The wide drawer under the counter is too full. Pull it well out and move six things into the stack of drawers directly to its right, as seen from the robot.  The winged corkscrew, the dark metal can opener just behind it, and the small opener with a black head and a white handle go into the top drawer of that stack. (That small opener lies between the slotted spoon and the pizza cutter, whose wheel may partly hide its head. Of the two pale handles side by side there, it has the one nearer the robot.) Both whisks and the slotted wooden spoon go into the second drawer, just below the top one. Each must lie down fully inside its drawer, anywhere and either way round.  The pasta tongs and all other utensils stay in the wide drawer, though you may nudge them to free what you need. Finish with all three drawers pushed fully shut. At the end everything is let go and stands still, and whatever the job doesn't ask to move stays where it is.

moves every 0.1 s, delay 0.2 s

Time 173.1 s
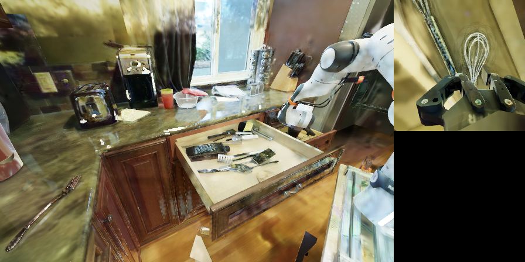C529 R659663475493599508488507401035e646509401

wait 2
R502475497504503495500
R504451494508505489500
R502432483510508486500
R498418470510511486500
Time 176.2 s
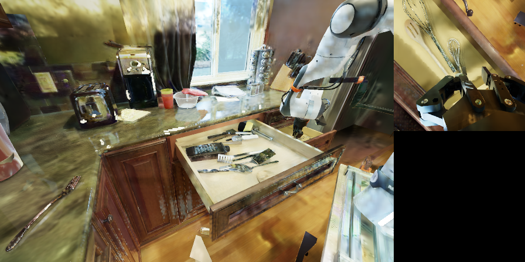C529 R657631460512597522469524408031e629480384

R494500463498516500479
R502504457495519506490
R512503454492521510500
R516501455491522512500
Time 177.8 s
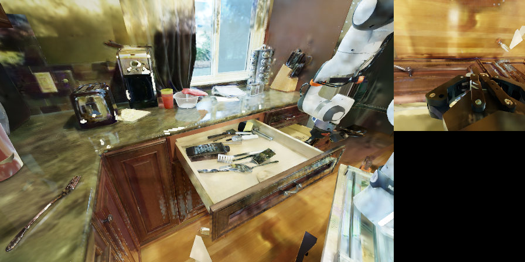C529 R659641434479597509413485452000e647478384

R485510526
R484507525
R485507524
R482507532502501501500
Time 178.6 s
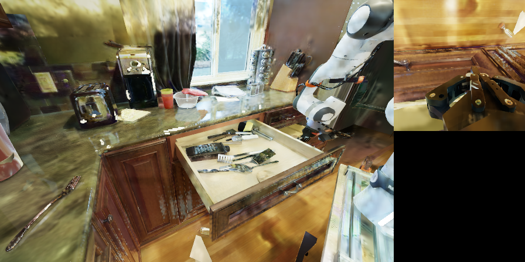C529 R654644448475596515412484455000e649484389

R474506549508504507500
R473506553509505507500
R476505546508504506500
R476505548509503507500
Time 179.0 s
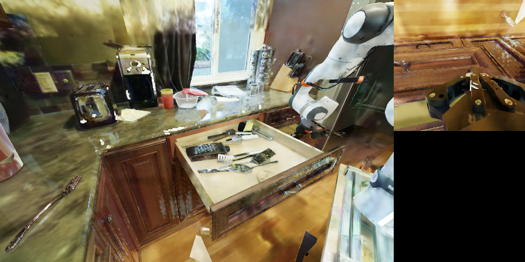C529 R648644460470593521412481457000e649488391

R475505549509503507500
R473505553510503508500
R477505546509503507500
R476504548509503507500
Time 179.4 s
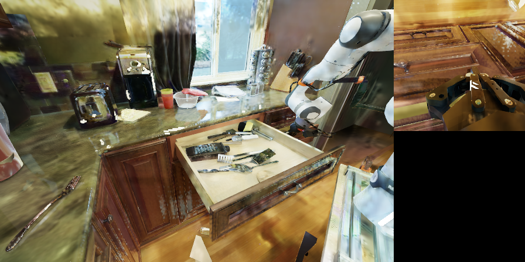C529 R642644471466590528412479458000e650492394

R475504550510503507500
R474504553510503507500
R477504547509503506500
R481504539507502505500
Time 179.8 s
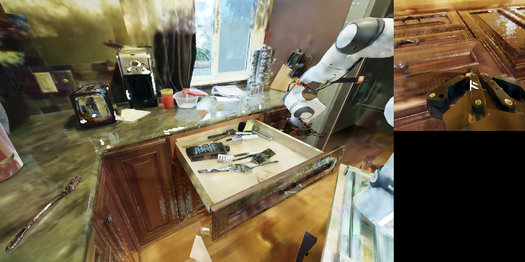C529 R637644482461586534412477459000e650497396

R485504531505502503500
R488504525504501502500
R489505521503501501500
R488504523503501501500
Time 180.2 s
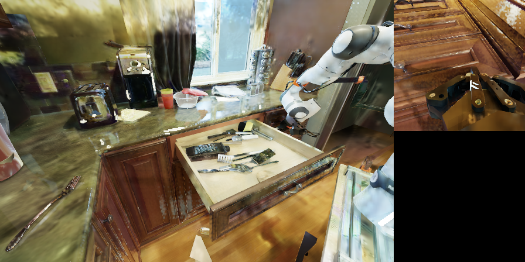C529 R634645489459583537412476459000e650501398

R487504525503501501500
R487504525503501501500
R487503525503501501500
R487503525503501501500
R486503525503501501500
R486503525503501501500
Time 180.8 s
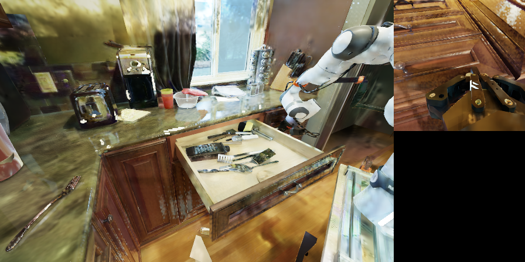C529 R634645489459583537412475459000e650501398

R486503525503501501500
R493503513503501501500
R499503500503501501500
R505503488503501501500
R511503475503501501500
R504492462498498496500
R495480452492494490500
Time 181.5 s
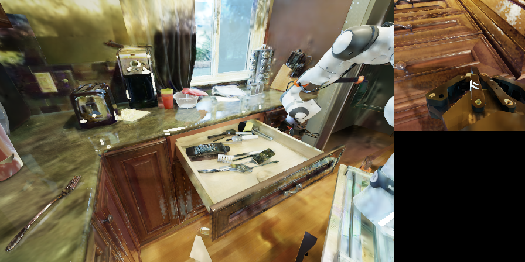C529 R635645488459582539412476459000e651500398

R483467448488491485500
R478458445486490481500
R478454443486490479500
R481453441486490479500
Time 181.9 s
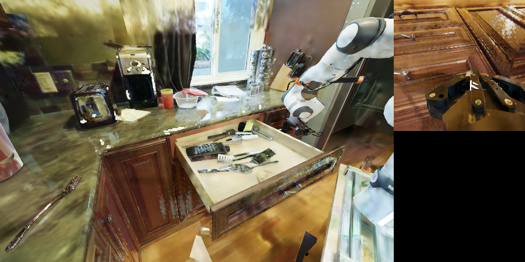C529 R634641478463589528414479454000e647493394

R487449442488491482500
R491445443489491486500
R495439445491490491500
R498434448492490494500
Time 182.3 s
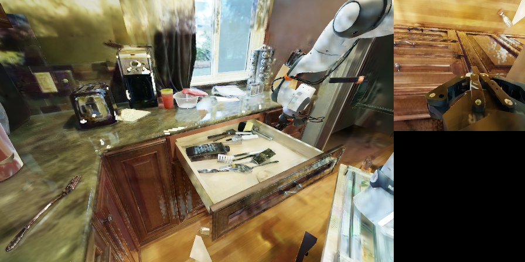C529 R627628466479597513417489445000e633478383

R498430450493489495500
R497429451494489496500
R493429452494489497500
R491430452495488497500
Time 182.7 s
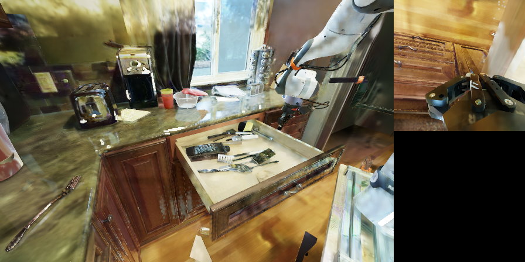C529 R627611456485599503422491438000e630466370

R491450464497492499500
R492470475499495500500
R494489484
R496500490
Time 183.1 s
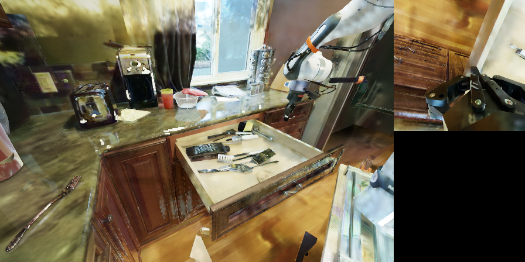C529 R626591445488599497429490430000e635456353

R496504494
R496503497
R496501499
R498500501
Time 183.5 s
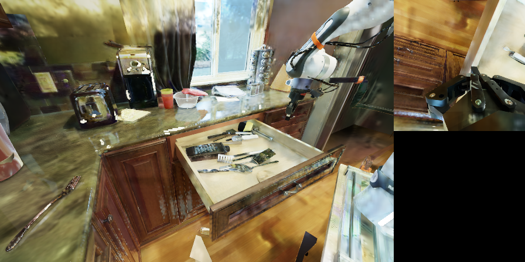C529 R625591442489599496430489430000e637455350

hold
hold
hold
hold
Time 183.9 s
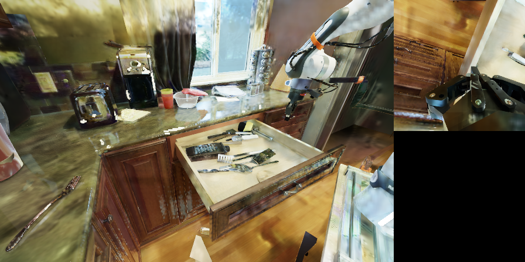C529 R625591442489599496430489429000e637455350

hold
hold
hold
R494500498e499500499
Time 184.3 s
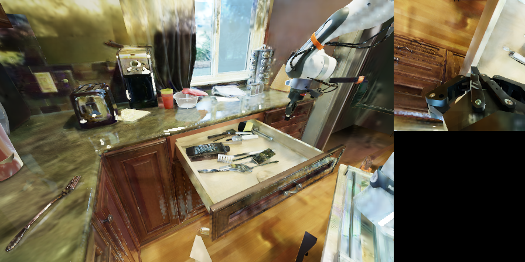C529 R625591443489599496430489429000e636455350

R480500492498498500500e497500498
R460501482496496499500e493499496
R438501468493494497500e489499493
R420501451491491495500e486498489
R408499434489488493500e485497485
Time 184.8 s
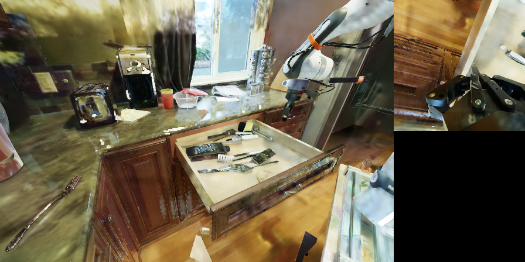C529 R616592439490599494432489428000e634455349

R404498418489487490500e485496481
R407496404490486487500e486496478
R416495391492485484500e488496476
R428493382495484482500e490496474
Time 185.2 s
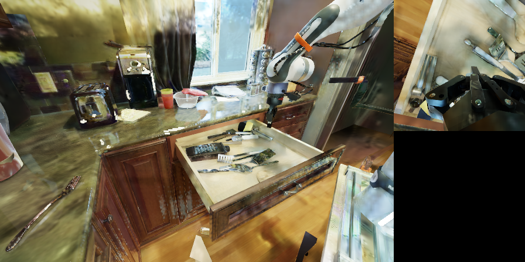C529 R585593418500599483441486420000e629454345

R443492377499483480500e493495472
R459490378504483480500e497495472
R475488382508483480500e500496472
R490486390512484481500e503496474
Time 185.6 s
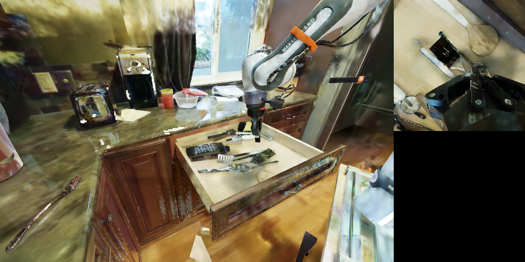C529 R564592385518597482453492412000e625454338

R501485401515484483500e506496476
R509484413517485487500e508496480
R514484426517487490500e510497483
R517485440517488492500e510497487
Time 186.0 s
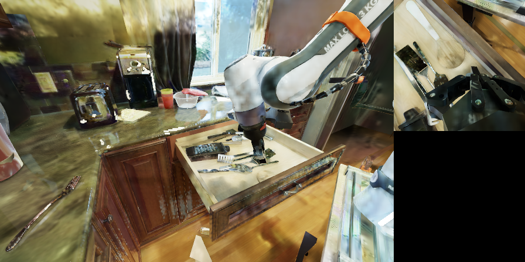C529 R557589346539592501472513405000e624453329

R518486455515491495500e509498490
R515488470512493496500e508498494
R512490485509496497500e506499497
R509492497505498498500e504499500
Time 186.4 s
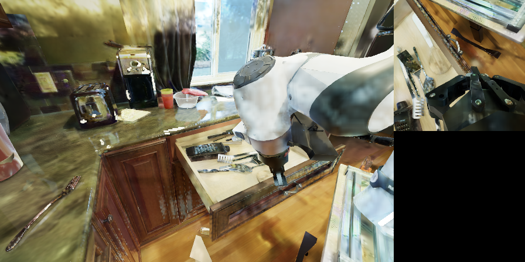C529 R561587327542588520485529406000e626452325

R506494503503500498500
R505494506
R505494505
R505494504
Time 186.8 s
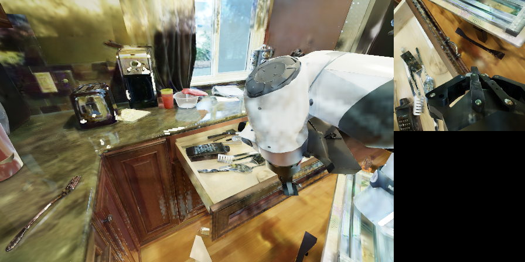C529 R562586325542588524486532406000e627452324

R505494503
R503495502
R501497501
hold
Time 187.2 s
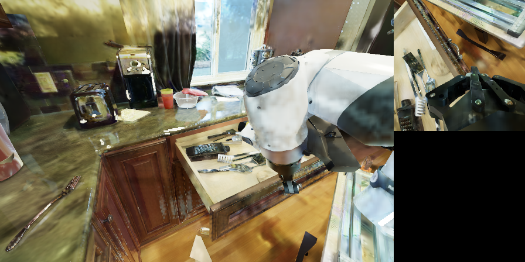C529 R563585326543587524486533407000e627452324

hold
hold
R497515502504500501500
R495530503508500502500
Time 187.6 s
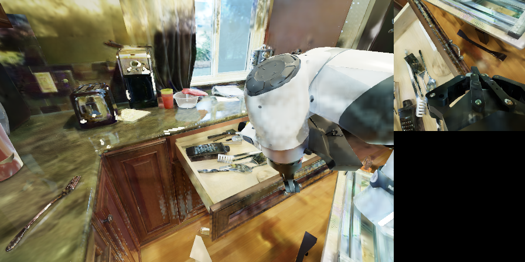C529 R563585326543587525486533407000e627452324

R494541502510500503500
R494553501511500504500
R494558501512501504500
R494557500511501503500
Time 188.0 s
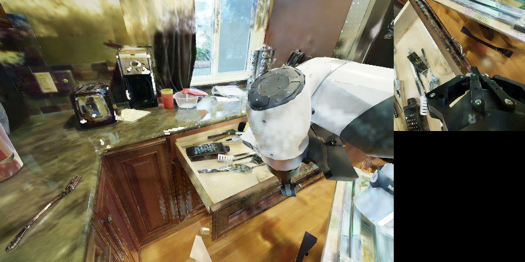C529 R562591328541585533485542410000e622453322

R493543504508501502500
R491528507504500501500
R487515509
R485508511
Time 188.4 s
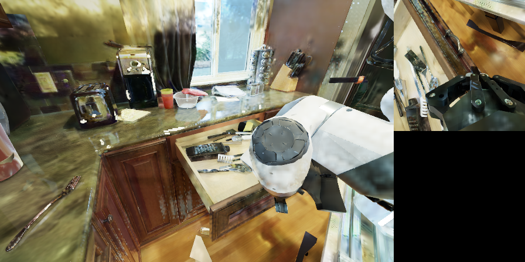C529 R562603330540582541483551415000e613456319

R486506512
R488507513
R489508513
R488509513
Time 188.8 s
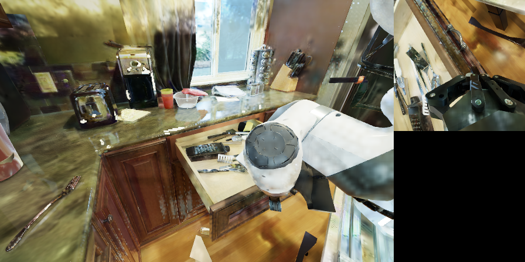C529 R560603332539582542482552416000e610457319

R485509519
R483509524498498500500
R478509535501498502500
R473509544505498504500
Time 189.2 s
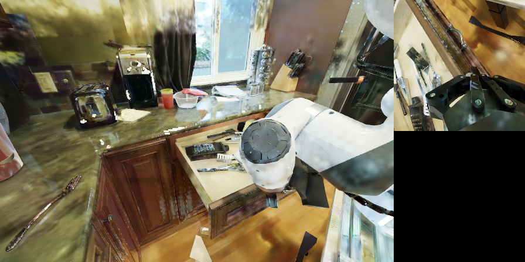C529 R558603335539582542481552416000e610457319

R470508550508499506500
R474508543508500505500
R473508543509500506500
R473508542509500507500
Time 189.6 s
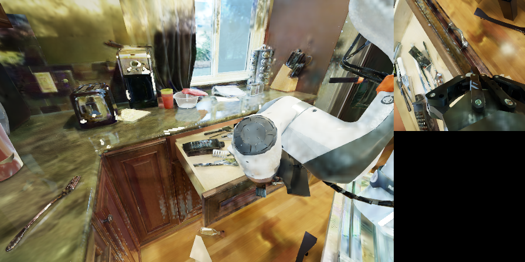C529 R553603347535581548480556420000e607458321

R472509544510500508500
R475509538508500506500
R474509540508501506500
R473509542509501507500
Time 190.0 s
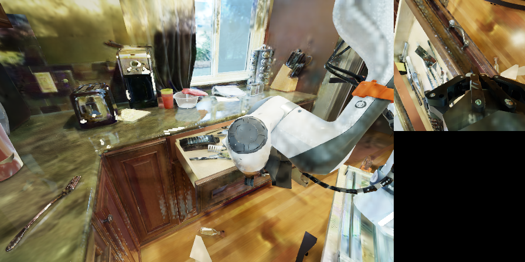C529 R548603358530577556476563426000e604460321

R471509546510500508500
R474509540509500506500
R473509542509500506500
R472509543509500507500
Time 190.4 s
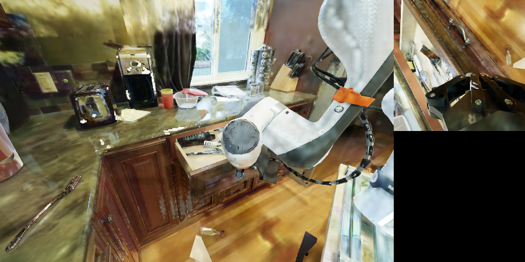C529 R543603368526573563471568433000e601461322

R471510546510500508500
R474510539508500506500
R473510541509500506500
R473510543509500506500
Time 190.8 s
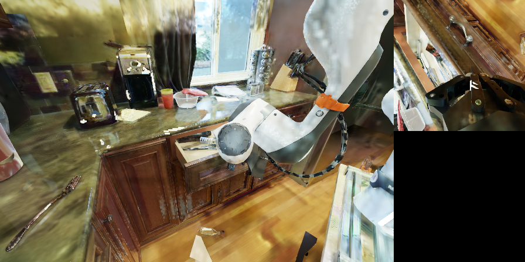C529 R537602381521567571465573442000e596465322

R471511547510499507500
R475511540508499506500
R474511542508499506500
R473511544509500506500
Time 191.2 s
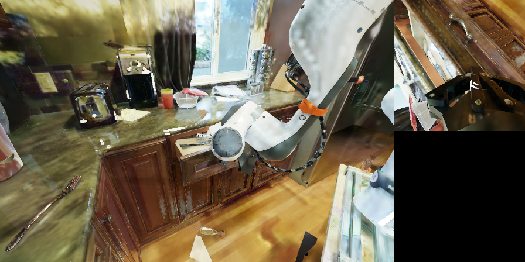C529 R531602392517560578459576450000e591469322

R472512547510500507500
R475513540508499505500
R474513543508499505500
R473514544509499506500
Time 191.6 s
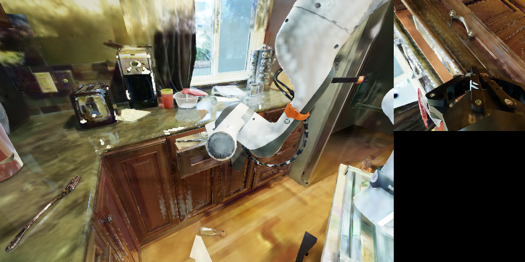C529 R525601403514553584453578459000e585473322

R472514548510499507500
R475514541508499505500
R474515543508499505500
R475515542508499505500
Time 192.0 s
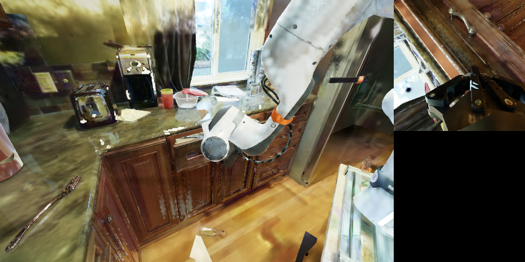C529 R520600414512544589447579468000e580480322

R476515541508499505500
R478516538507499504500
R481516532505498503500
R484516527503498501500
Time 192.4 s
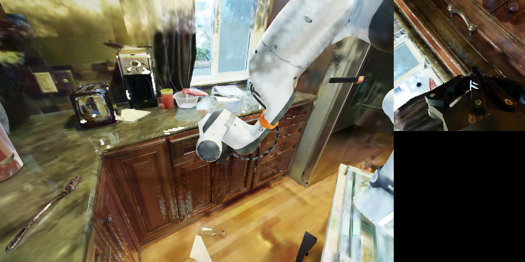C529 R515600424510536593442578476000e575486323

R487516522
R489517518
R491517516498499499500
R492517515497499499500
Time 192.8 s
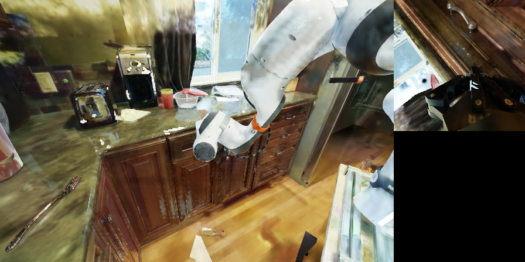C529 R512600430509532594441578479000e572491323

R493518514497498498500
R493518514496498498500
R493518514496498498500
R493518515496498498500
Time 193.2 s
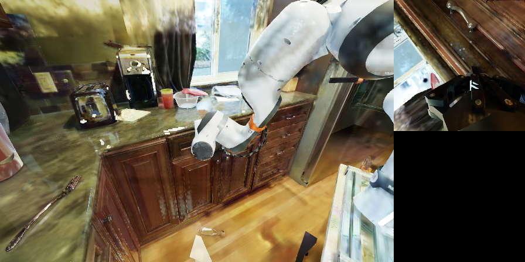C529 R510600432509531595440578480000e571492324

R493518515496498498500
R493518515496498498500
R493518515496498498500
R493518515496498498500
R493518515496498498500
R493518515496498498500
R493518515496498498500
R493518515496498498500
R493518515496498498500
R493518515496498498500
R493518515496498498500
R493518515496498498500
R493518515496498498500
R500500500500500500500
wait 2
R501503501
R503506501
R504507502
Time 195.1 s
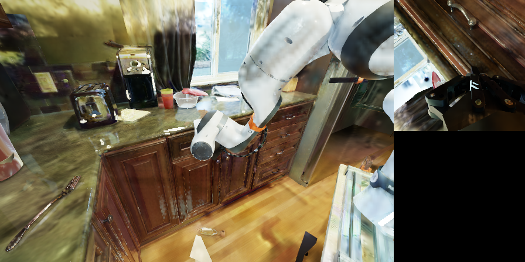C529 R509598431509530595439577481000e571492324

R504507502
R511506488
R517505475
R523504462
R520501463
R522485457499500500536
